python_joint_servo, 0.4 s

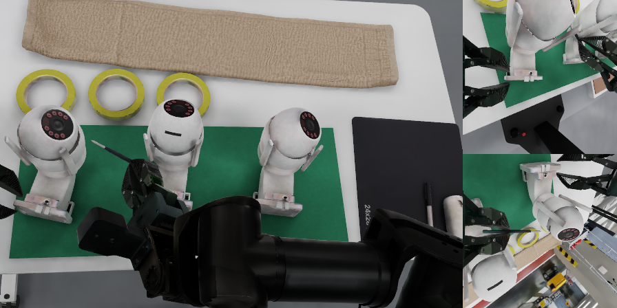R joints -42 -29 80 -125 -51 63 -60, 406 40 106, 80 28 -54, 59 -54 60, 7. L joints -37 66 -57 -97 11 2 -67, 363 240 58, -13 -52 -85, -97 23 1, 24. Camera 152 -3 851, 35 -15 -93, -5 -99 14
right.servo_j([-0.738, -0.509, 1.390, -2.187, -0.898, 1.092, -1.043])
right.gripper.move(0.007)
left.servo_j([-0.650, 1.153, -0.989, -1.698, 0.189, 0.039, -1.176])
left.gripper.move(0.024)

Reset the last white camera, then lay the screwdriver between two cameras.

right.servo_j([-0.740, -0.498, 1.384, -2.182, -0.904, 1.101, -1.045])
right.gripper.move(0.000)
left.servo_j([-0.652, 1.152, -0.990, -1.699, 0.186, 0.049, -1.184])
left.gripper.move(0.000)
